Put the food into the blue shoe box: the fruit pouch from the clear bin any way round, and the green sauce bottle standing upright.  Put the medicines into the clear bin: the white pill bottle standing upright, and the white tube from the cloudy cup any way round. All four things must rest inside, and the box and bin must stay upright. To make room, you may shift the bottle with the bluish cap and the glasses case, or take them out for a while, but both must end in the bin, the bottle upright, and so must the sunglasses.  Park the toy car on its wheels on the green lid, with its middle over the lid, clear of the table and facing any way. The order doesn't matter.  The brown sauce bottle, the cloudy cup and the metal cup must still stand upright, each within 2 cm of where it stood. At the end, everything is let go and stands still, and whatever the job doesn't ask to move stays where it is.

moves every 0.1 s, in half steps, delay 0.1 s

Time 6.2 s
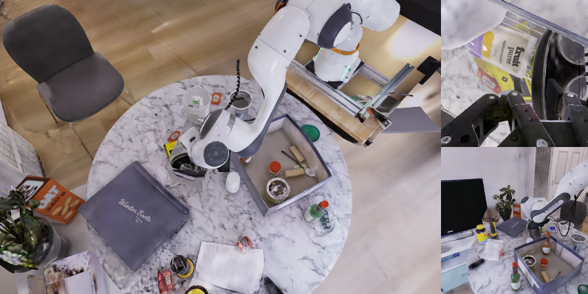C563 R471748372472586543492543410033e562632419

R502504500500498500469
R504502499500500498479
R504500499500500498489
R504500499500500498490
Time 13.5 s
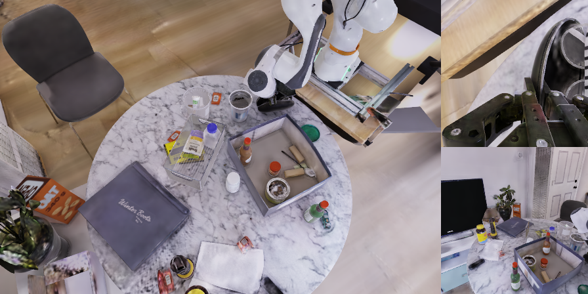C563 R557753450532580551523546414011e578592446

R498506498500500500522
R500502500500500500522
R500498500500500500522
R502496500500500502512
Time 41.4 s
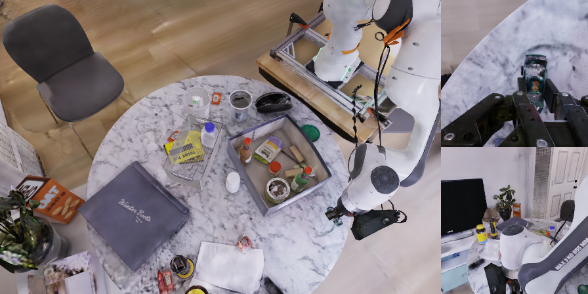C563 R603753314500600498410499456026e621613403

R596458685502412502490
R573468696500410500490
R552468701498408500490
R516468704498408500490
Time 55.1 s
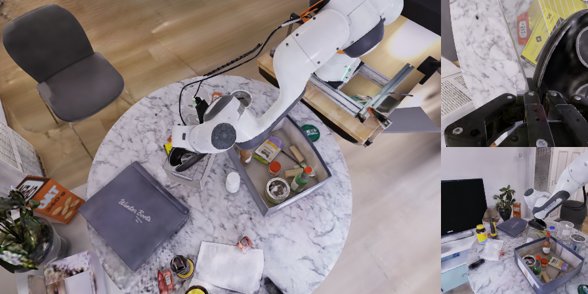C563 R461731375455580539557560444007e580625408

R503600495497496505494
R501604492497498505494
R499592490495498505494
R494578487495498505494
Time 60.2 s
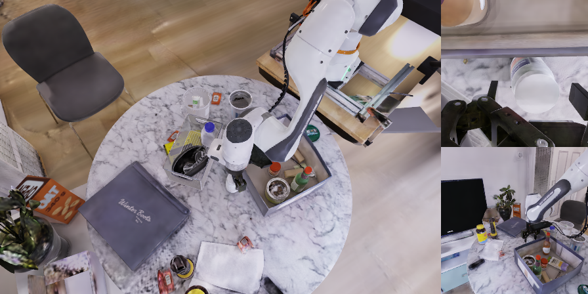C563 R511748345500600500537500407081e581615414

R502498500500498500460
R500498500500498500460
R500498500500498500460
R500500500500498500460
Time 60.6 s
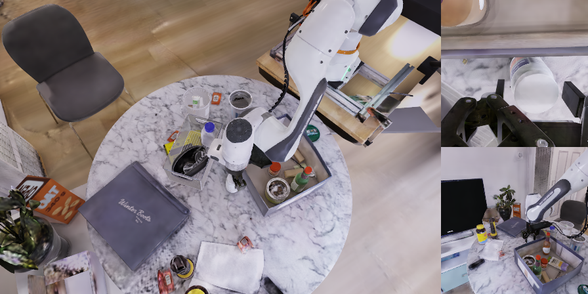C563 R511748345500600500537500407063e581615414

R500498500500498500460
R500498500500498500460
R500466500500498500460
R500434500500498500460
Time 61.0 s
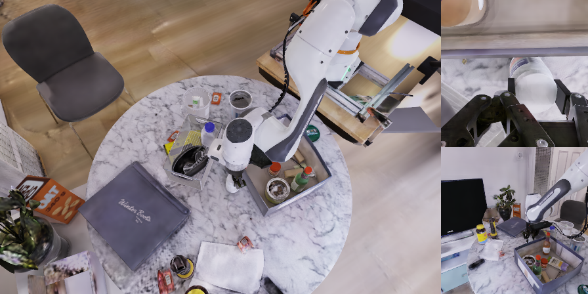C563 R511748345500600500537500407047e581615414

R500382502
R503338508
R501314522506506497490
R497304535508514497490
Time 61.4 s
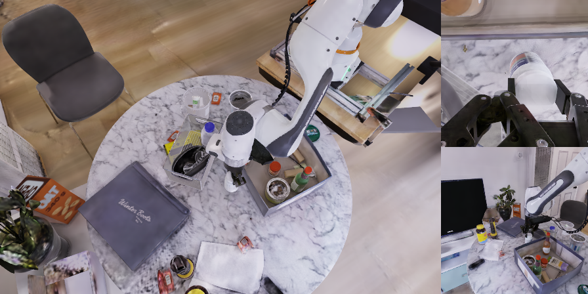C563 R510734342499600498537498407047e583609417

R468338575512524498490
R440376607514532500490
R414422637516538500490
R402452651516540500490
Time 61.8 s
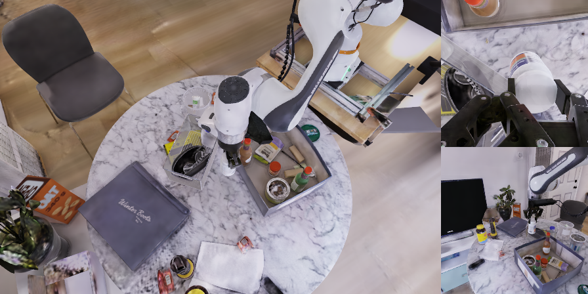C563 R504710351500600499527500404047e587599425

R398466653514540500490
R398466651514540500490
R399462647514540498490
R399458643514540498490
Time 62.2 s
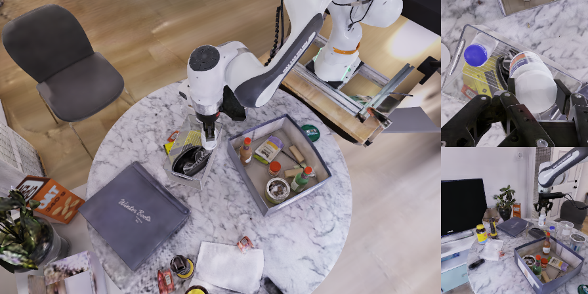C563 R488706373500600504508504400047e583598430

R410484623512538498490
R419516604512534500490
R446550564512526498490
R468572531510518499490
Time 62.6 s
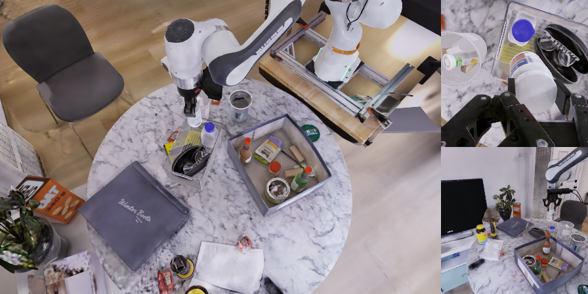C563 R475703392501600507491507401047e579598434

R480558505508512499490e466534485
R483534494504508501490e475526491
R481510493502506502490
R480496499
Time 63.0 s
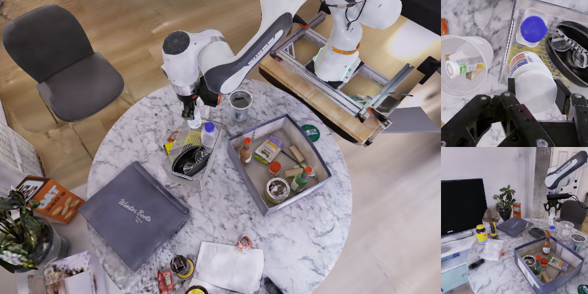C563 R475712394503599510486510401047e576602432

R480492501
R482494502
R486498504
R493500505
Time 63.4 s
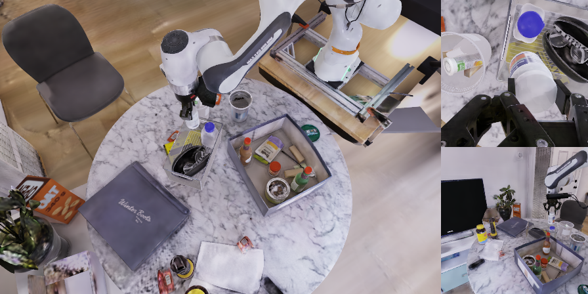C563 R473711394502600509485509402047e575602432

R499502504
hold
R504500501
R504498501
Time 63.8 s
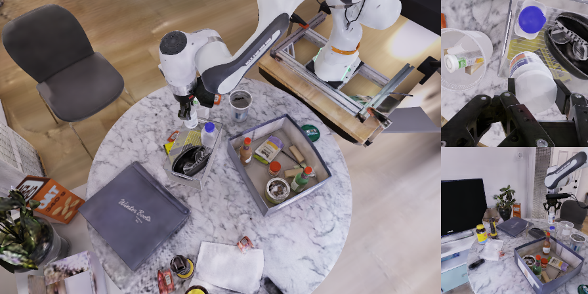C563 R472712394501599510484510402047e574603432

hold
hold
hold
hold
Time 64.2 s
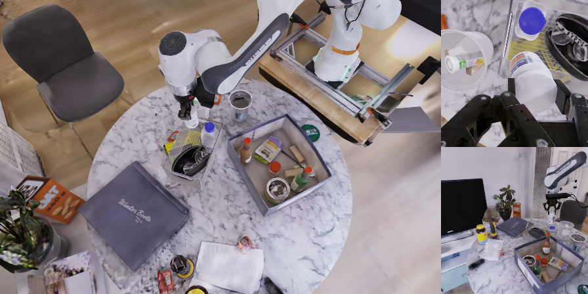C563 R472712394502599511484511402047e574603432

R500526500
R500552500
R500586500
R498610498
R495622495
R495626495
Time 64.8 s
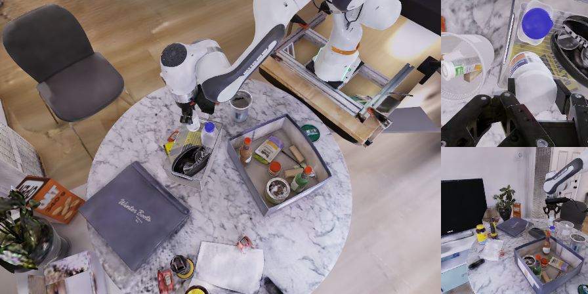C563 R472722395503599513485513402047e571607430

R495616493494500503490
R495604493494500503490
R495580493492500503490
R493562491492500503490
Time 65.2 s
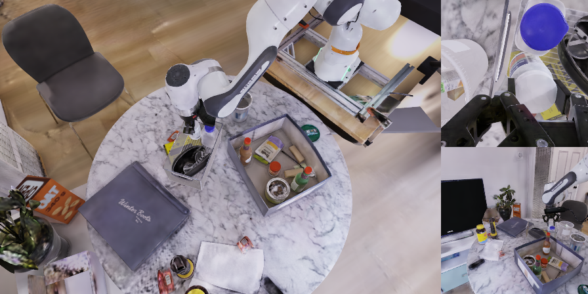C563 R473739396504599514485515402047e567614427

R490534489492500503490
R488516489492500503490
R488506488493500505490
R488502489493500505490
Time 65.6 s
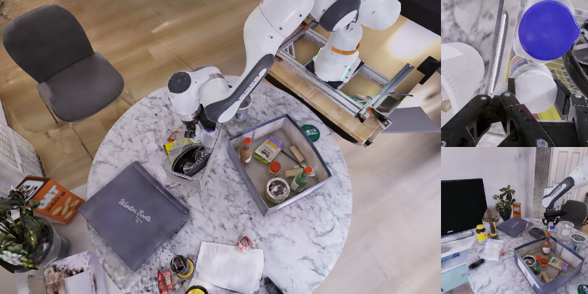C563 R473745396504599514484515402047e566618425

R490502489492500503490
R493504491492500503490
R495504493494498503490
R497504496
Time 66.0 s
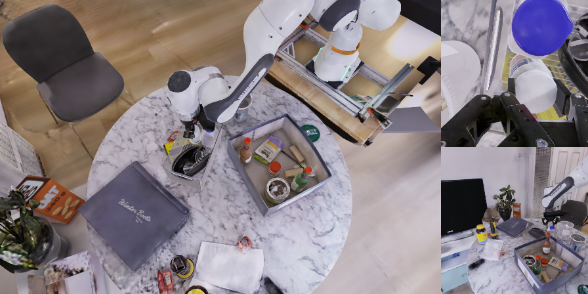C563 R472745395503599512483512402047e566618425

R500504500498496500514
R502502502500498500510
R505500503500498500510
R504500501
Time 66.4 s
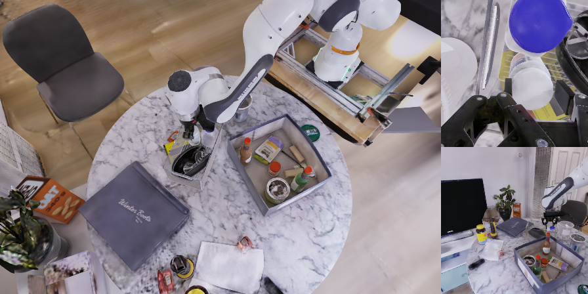C563 R472745394502599511484511402055e565618425

R505500503
R504500501
R504498501
R504496499
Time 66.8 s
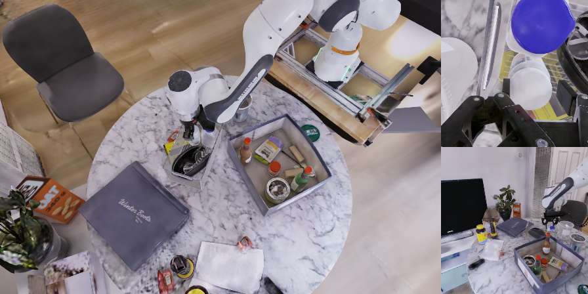C563 R472745394502599511485511402057e565618425

R502496500
R502496500
R502496500
R502496500
R502496500
R502496500
R504496499
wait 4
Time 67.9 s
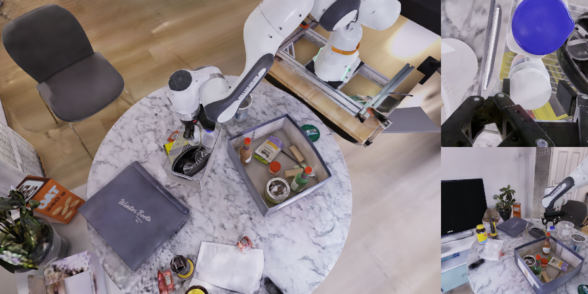C563 R472745394502599511485511402057e566617426

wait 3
R498472502500506502500
R498444502498510502500
R500416518495538509500
R505398536494564515500
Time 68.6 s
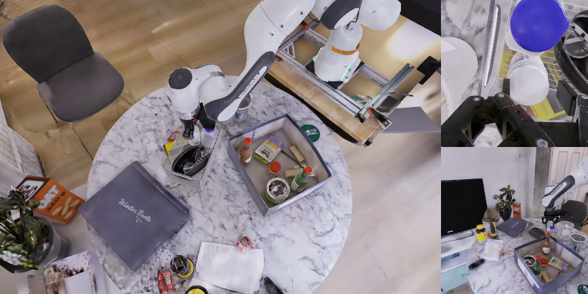C563 R471742394501600510483510402057e567615426

R515406567491582519489
R524422588489590522489
R531450607487594522491
R534470614487596522500
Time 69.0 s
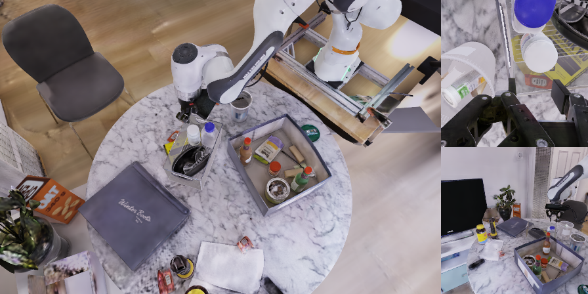C563 R470728403493600507447502415045e574605430

R532486617485596524500
R530492613485594524500
R526502601487588522500
R522506590487580520500
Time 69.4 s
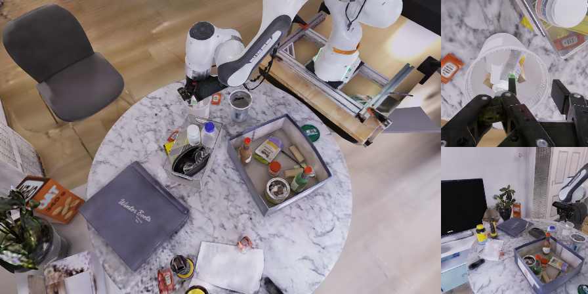C563 R474726422484599506415489448045e580597434

R512518559490562517500
R503526536492546513500
R496518513495528509500
R490510501497516506500
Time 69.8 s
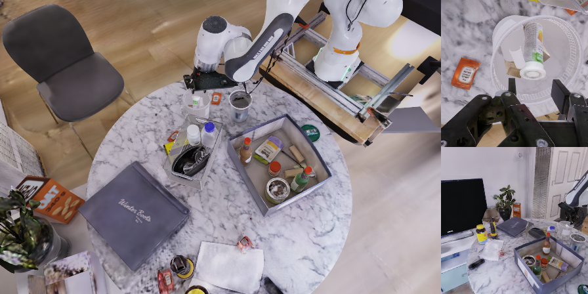C563 R477729432479598507405482474045e582595435

R483502494499510504500
R483500492501508504500
R483500492501506504500
R483500492501506504500
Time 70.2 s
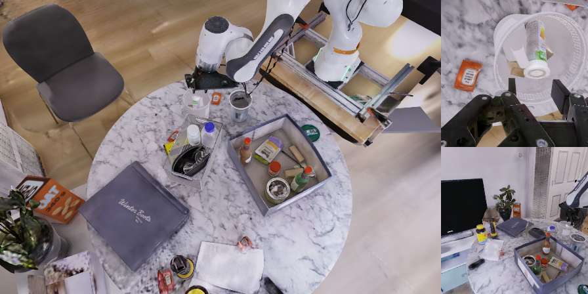C563 R478730433478597507404480479045e582595435

R483502496
R484502498
R486502500
R490500501
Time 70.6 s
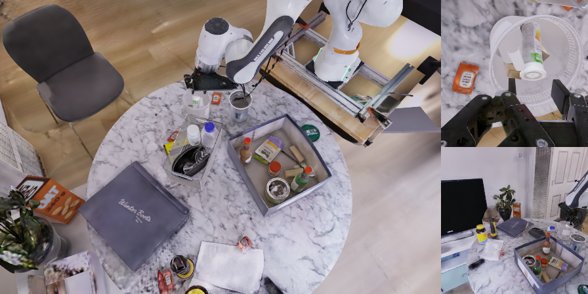C563 R476730432477597507404479481045e582596434

R494500503
hold
hold
hold
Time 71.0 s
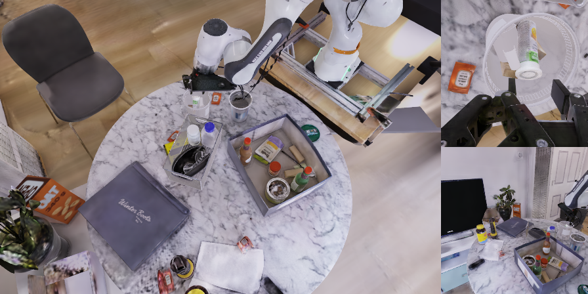C563 R475731432477597508404478482045e581597433

R504498499
R504498499
R504498499
R504498499
R504498499
R504500499
R500512498500502498500
R494524499500504498500
R492536499
R488546500
R484552500
